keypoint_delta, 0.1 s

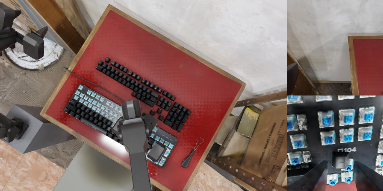R -17 842 -81, 4 98 -18, 82 -14 -56, 24. L -310 600 266, 39 63 68, 86 2 -52, 86. Camera 890, 0 99 10, 100 0 0

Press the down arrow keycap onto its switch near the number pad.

R500507497503499497496501502 L500500500504500498496500502
